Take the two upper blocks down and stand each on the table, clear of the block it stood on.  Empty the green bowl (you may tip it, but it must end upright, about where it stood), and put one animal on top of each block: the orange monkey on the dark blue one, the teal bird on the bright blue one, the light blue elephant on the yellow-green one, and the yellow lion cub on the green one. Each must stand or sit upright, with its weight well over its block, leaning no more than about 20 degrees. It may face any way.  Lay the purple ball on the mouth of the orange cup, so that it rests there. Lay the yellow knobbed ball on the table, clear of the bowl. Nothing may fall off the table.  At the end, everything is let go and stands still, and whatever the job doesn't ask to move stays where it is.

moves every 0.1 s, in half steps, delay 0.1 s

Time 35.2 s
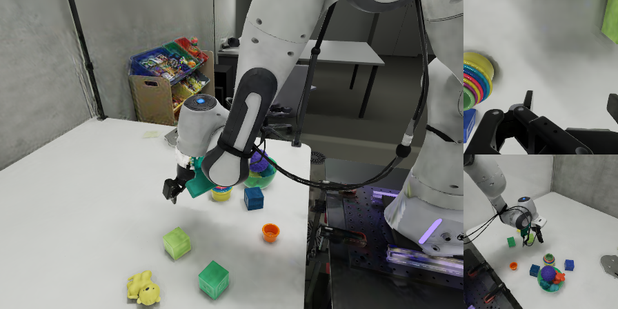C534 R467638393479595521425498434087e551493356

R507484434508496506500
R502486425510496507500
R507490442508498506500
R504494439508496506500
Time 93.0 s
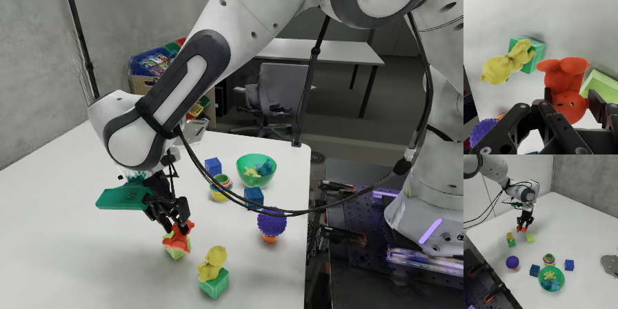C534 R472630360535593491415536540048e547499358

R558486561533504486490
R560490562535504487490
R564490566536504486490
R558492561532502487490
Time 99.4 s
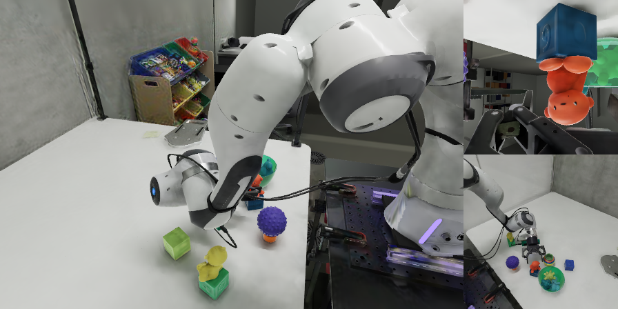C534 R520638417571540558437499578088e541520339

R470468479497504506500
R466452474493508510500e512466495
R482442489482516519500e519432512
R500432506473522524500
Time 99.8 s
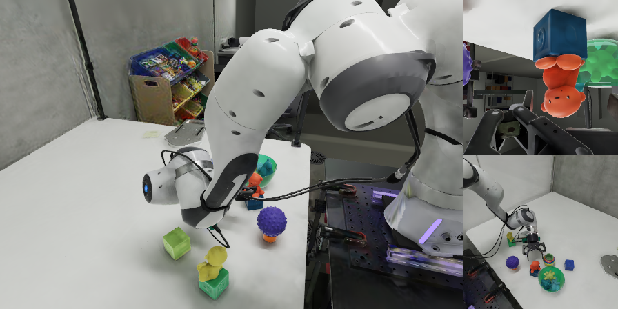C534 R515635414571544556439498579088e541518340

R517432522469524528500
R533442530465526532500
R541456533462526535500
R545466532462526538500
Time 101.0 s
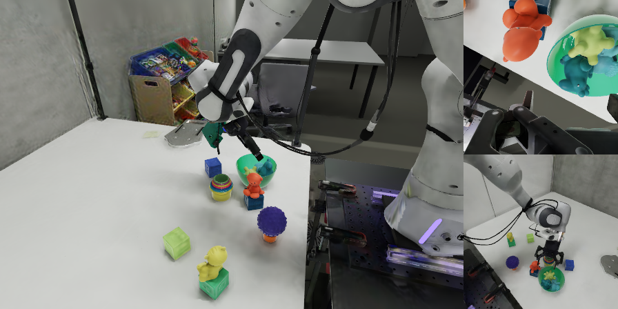C534 R526625437549587498474517595088e554490370

R532504523469522537495
R525506518473518533495
R519506512478514529500
R511504498486508521500
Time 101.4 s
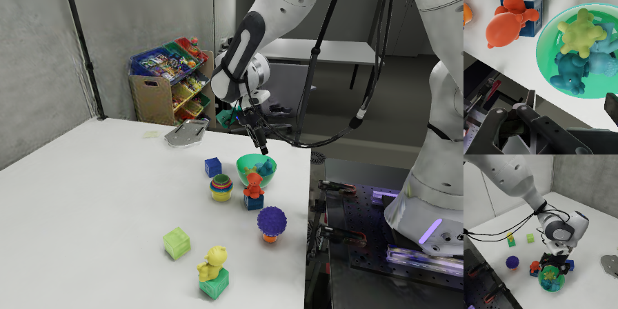C534 R530627444534592480482528594083e558488381

R507504493488506516500
R505504490489506515500
R505504493489506515500
R507504499489506515500
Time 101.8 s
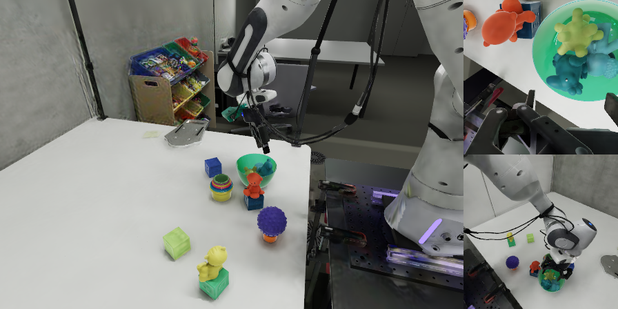C534 R531628445527593473484532593083e560488386

R510504502489506515500
R510504505491506514500
R507504502492504512500
R503502497494502508500
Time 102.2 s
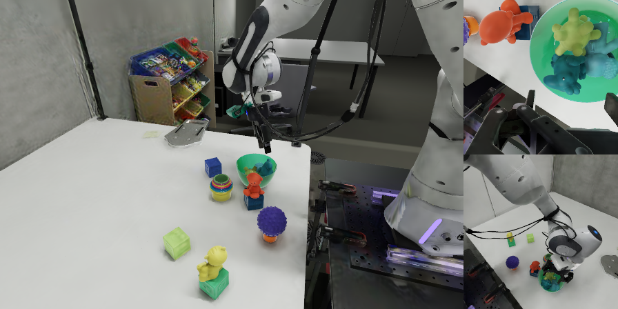C534 R533629447520593468486535593083e561488389

R499500493497500506500
R498498489
R498498489
R499498490
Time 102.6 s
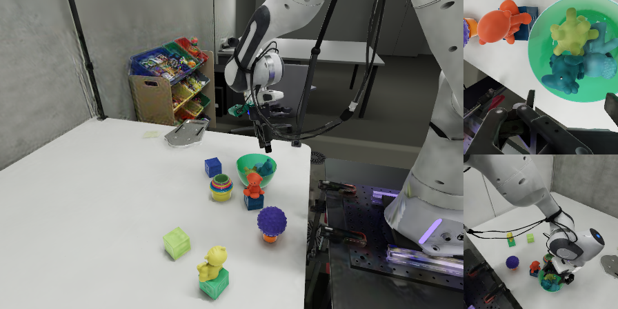C534 R533630447519593467486536592083e562488390

R500498492
R502498493
R505498493
R505498493
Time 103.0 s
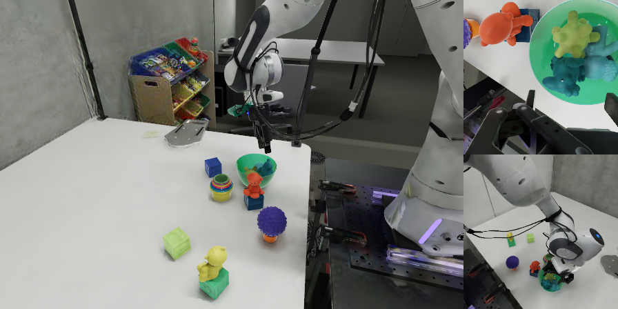C534 R532630447518593467485536592083e562488390

R505496493
R503496494
hold
hold
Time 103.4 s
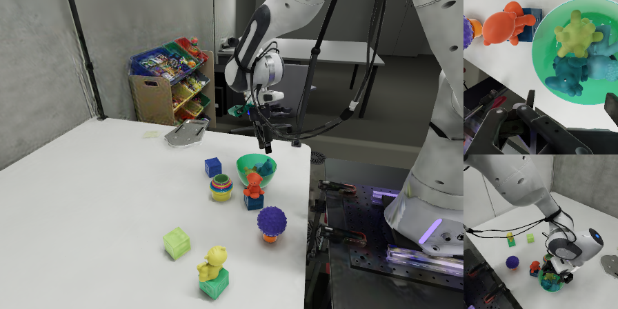C534 R533629446518592466485537592083e562487390

hold
R501502504
R501502504
R501502504
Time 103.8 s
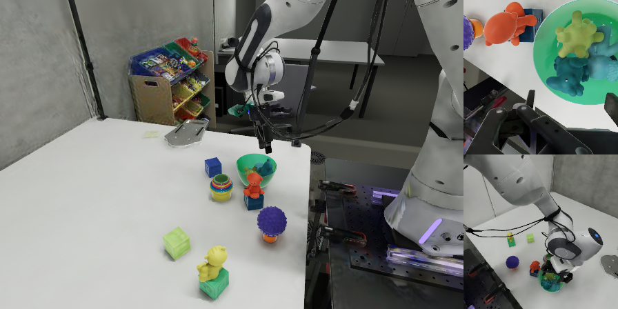C534 R533629446518593467485536592083e563487390

R501502504
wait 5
R506518495501498501500
R512534489501496504500
R515550481501496504500
R514560477
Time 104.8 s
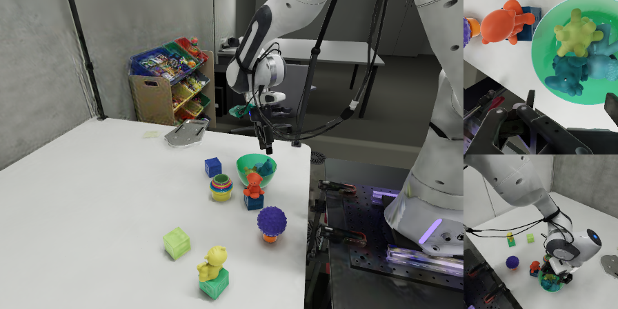C534 R534632445517593468484535592083e562487389

R511566476
R509568478
R505552485
R500534492
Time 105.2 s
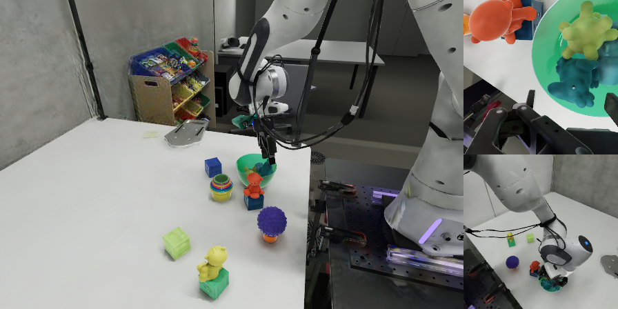C534 R536640442517593468483534592083e560490390

R496516498
R494508500
R494504503
R497502503
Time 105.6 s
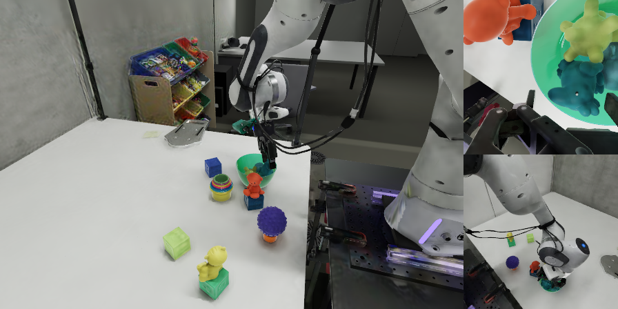C534 R536642441517593468483534592083e559491390

R497502503500500503460
R496502501499500501460
R497500500500500500460
R497500500500500500460
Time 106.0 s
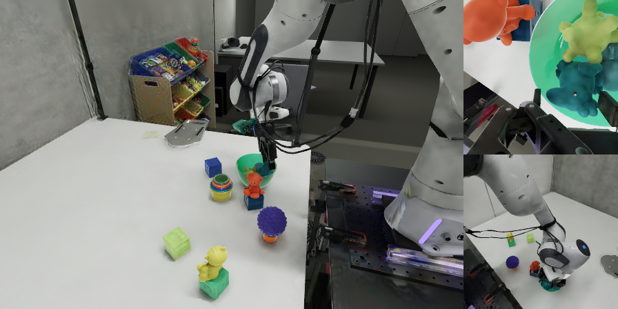C534 R536642442516593468482535592057e559491391

R499500499500500500460
R500500497500500500460
R500490500500500500460
R499478501500500500460
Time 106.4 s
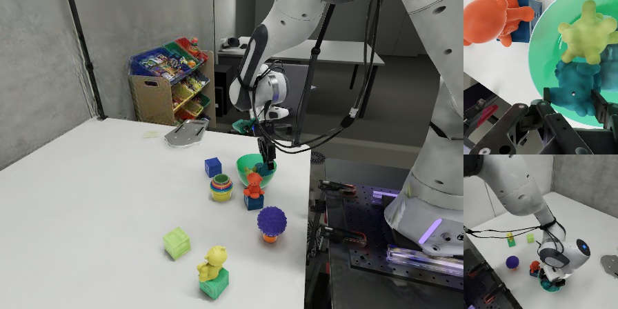C534 R536642442516593468482534592051e559491391

R499452501500500500460
R499428501
R501402499
R506386495
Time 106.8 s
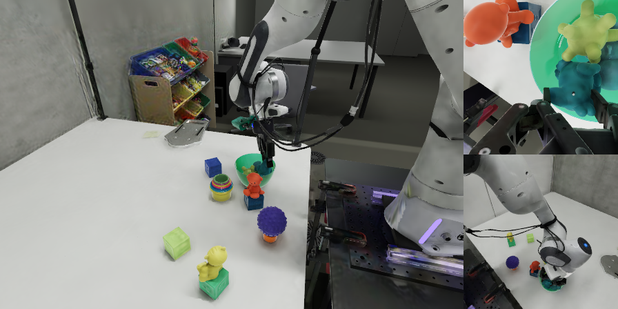C534 R534637443515594469481534592051e561489390

R509408489
R515438484500502494490
R519466480499502493490
R523482481500502492490
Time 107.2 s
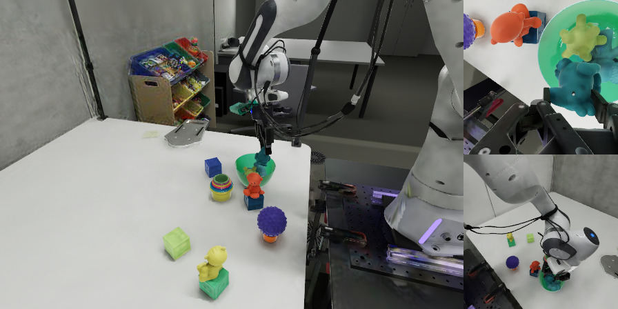C534 R533627444513594468480534592051e565483388

R522488483500502492490
R520488487500504492490
R515486489500504494490
R509486492
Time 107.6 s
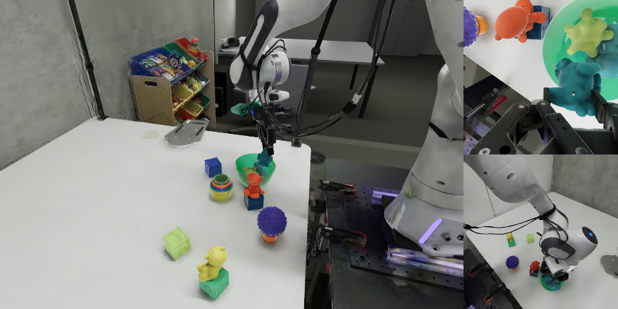C534 R535627443516594468482534592051e566483387

R504490496
R501494499
hold
hold
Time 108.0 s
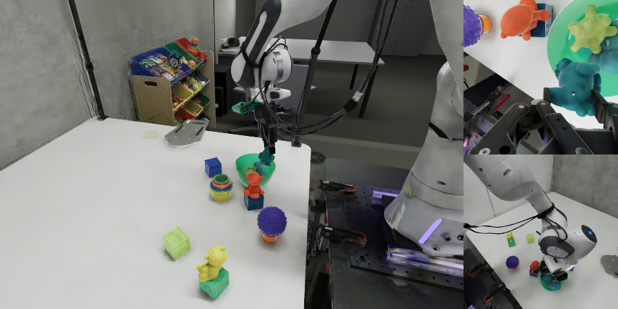C534 R536625442516594468483534592051e567481386

hold
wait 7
R476488509503494497490
R451474518507488493490
R424478526510482491490
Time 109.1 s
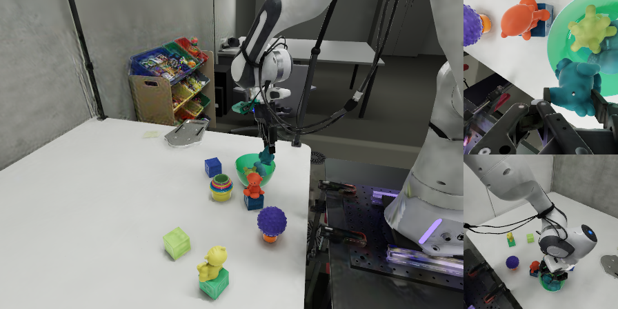C534 R534624443517594470481534592051e566482386

R407488531513480488490
R402504535515478486490
R427516529512484486490
R428524534512484486490
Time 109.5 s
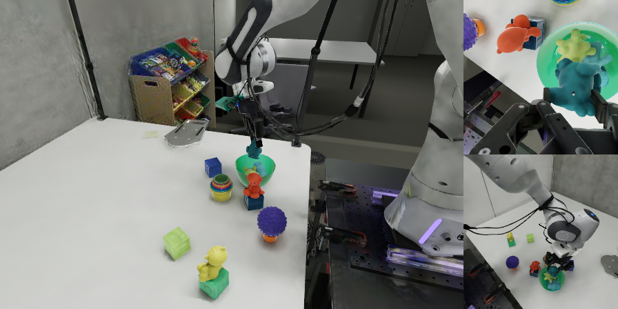C534 R521621445524595478473528592051e562485384

R423526538512482486490
R410522541513480485490
R426520532510484488490
R421520532510482488490
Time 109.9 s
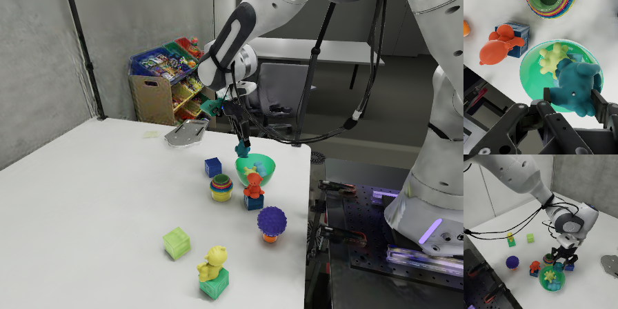C534 R510623450531594487465524591050e555493383

R416522533512480486490
R405522538515478486490
R422520531512484489490
R419526531512484489490
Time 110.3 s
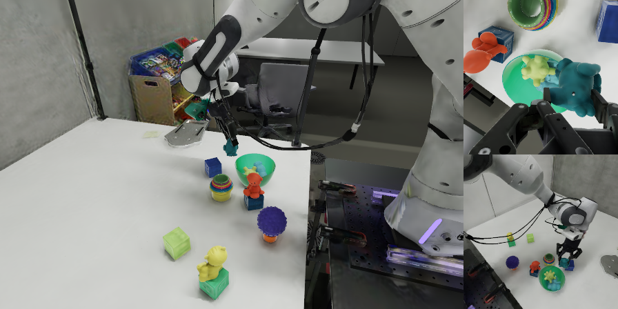C534 R499623454537593496458521588050e549501383

R422530531510482488490
R421530532510482488490
R425532528510484491490
R444542522507490493490
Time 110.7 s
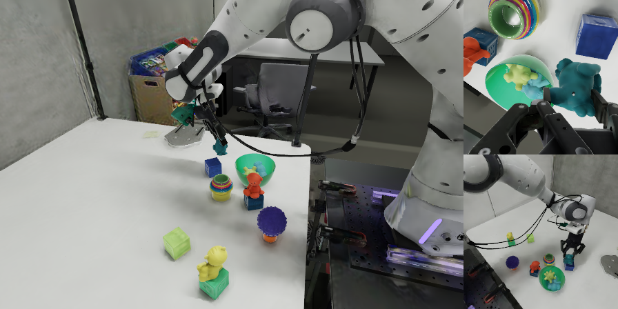C534 R491625457541591503453518586050e545509383

R463548515503494494490
R475548512
R483544511
R484538506
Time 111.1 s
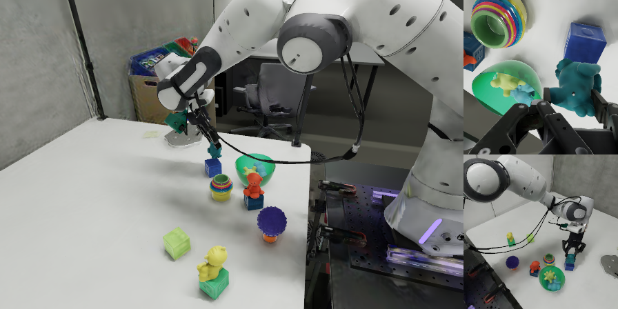C534 R488630459543590506451517585050e542517384

R484534504500498500490
R483532499
R483532499
R483532499
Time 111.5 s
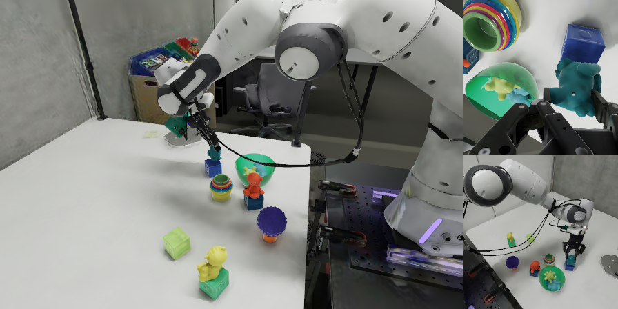C534 R487633459544590507451517585050e541520385

R484528501
R486522499
R486518499
R486516499
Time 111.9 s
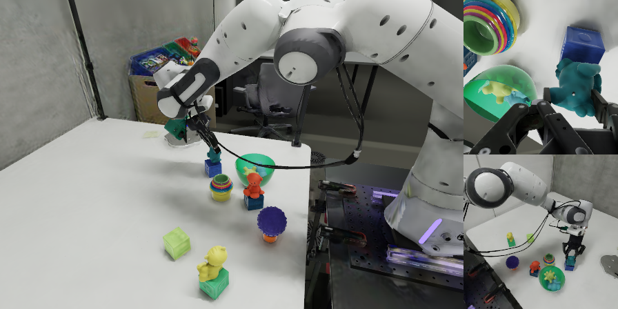C534 R487634459544590507451517585050e541521386

R486516499
R487516498
R490514498
R494510500
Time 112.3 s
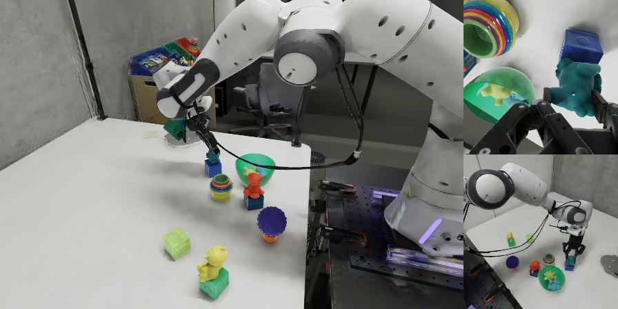C534 R486636459543590507450517585050e541523386

R496506501
hold
hold
hold
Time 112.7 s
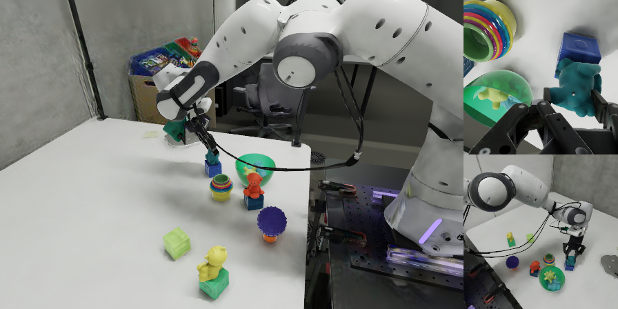C534 R485637459543590507450517585050e541524387

hold
R503498497
R503498497
R503498497
R503498497
R503498497
hold
R502506496
R503512494
R503512494
R504510496
R503508497
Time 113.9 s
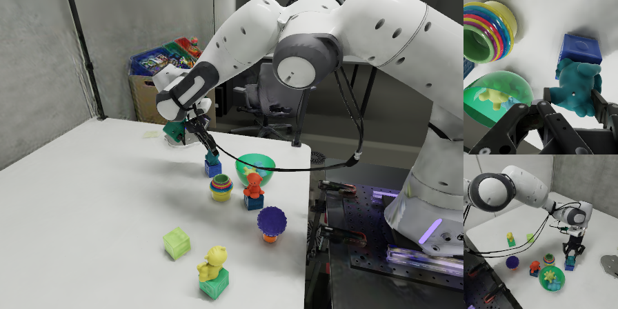C534 R485637459543590507450518585050e541524387

R504506499
R501504499500498500537
R501504499500498500537
R501504499500498500537
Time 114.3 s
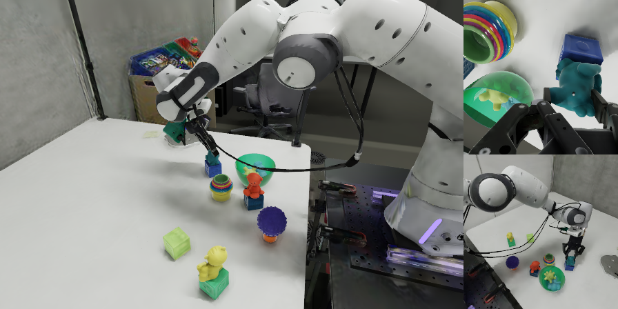C534 R485637459543590506450518585057e541524387

R501504499500498500530
R500502500500498500522
R499502501500498500513
R493486501501498501505
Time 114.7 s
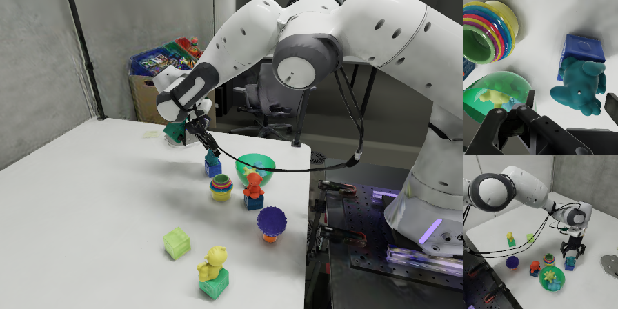C534 R486638458544590506451518585088e541524387

R486472499
R476440498
R466408496500500503500
R498398489494500514500
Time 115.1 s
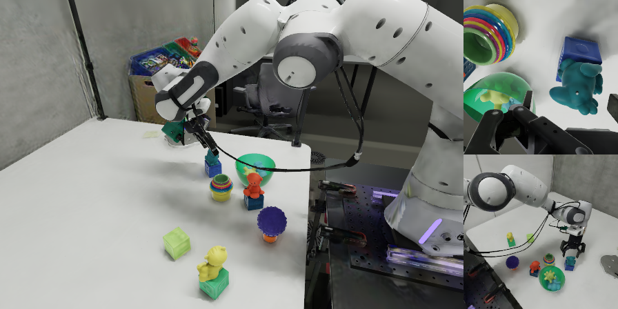C534 R483634458542590507450517585088e541521386

R513416488491502514500
R555426477485502525500
R581448467480502532492
R602464455477502537492
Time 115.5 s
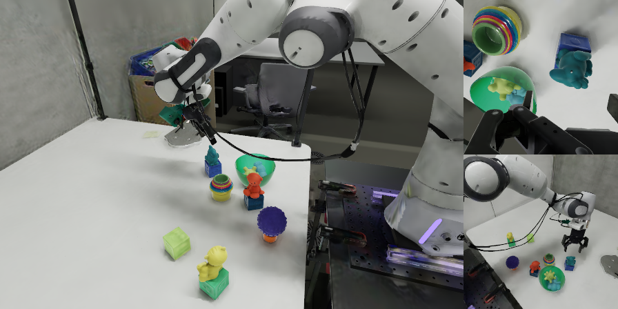C534 R484624458533594504449514585085e545510385

R600470449477500534494
R599476442477500534500
R595480440477500537500
R594492443477500543493
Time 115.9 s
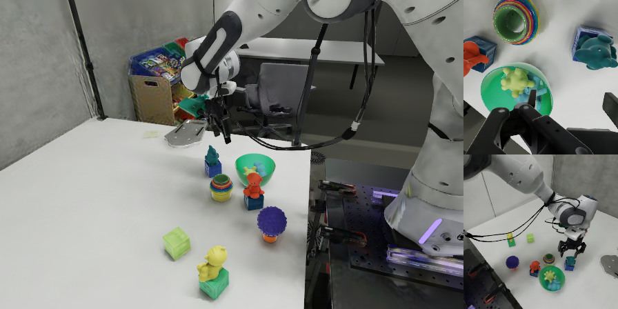C534 R499623453516599494447514584078e556492384

R597500446477500546493
R578496458481500539500
R570506463483502537500
R555512468483502537500
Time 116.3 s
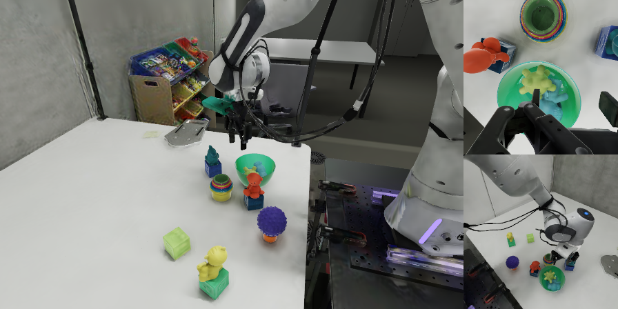C534 R511627448497599483446512583072e564484388

R548518472484500536500
R540522482489500532492
R530518489492500527492
R519514494493500522495
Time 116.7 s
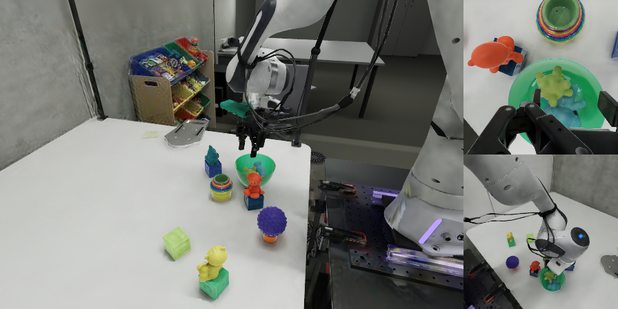C534 R517632445485596477445511583064e569482392

R513508496495500518500
R508506500496500517500
R507508502498500515500
R507510505498502513500
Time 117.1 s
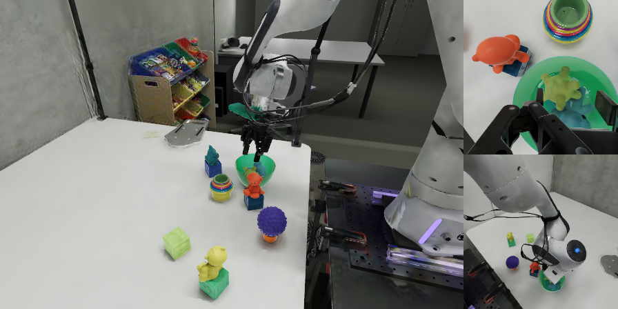C534 R519634443478594474444510583065e571483395

R508512506498502513500
R508514506500502511500
R505512509500500508500
R504508510
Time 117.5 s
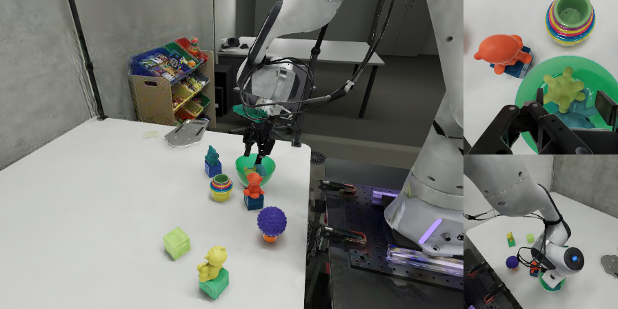C534 R520636442474592472444509583065e572483397

R500502511
R497500511
R497500511
R497500511
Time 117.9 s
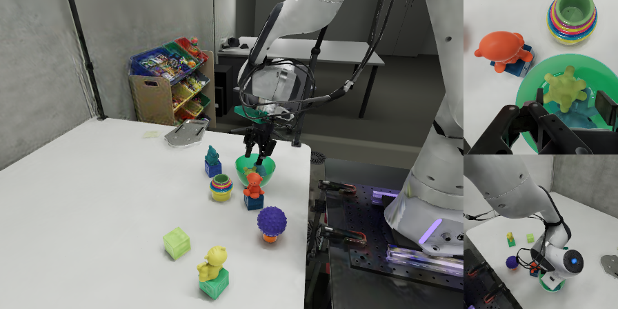C534 R520636442473592472444508582065e572483398

R498500510
R498500507
R496500504
R494500503
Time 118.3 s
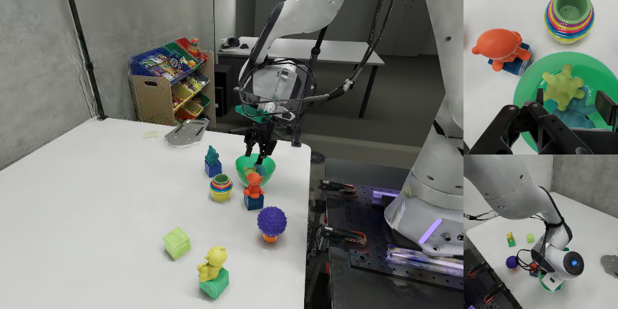C534 R520636444472592473444507583065e572483398

R496502501
hold
hold
hold
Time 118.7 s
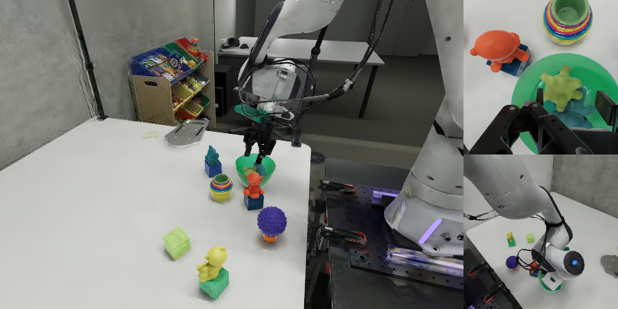C534 R520636444472592473444507583065e572484398

hold
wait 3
R497516497499494493500
R493534493496488487500
R491548487495488486500
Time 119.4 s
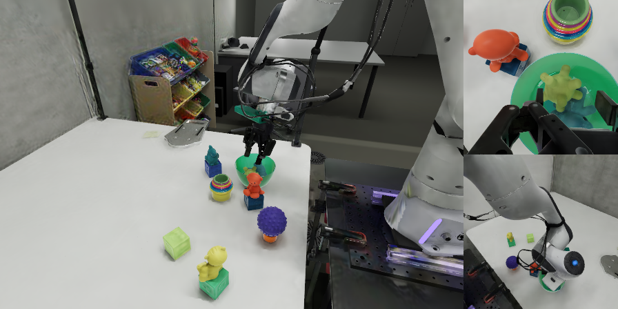C534 R519638444474592472442508581065e570486399

R491552484495492486500
R492548486495496488500
R496532490498498491500
R496524493497500494500
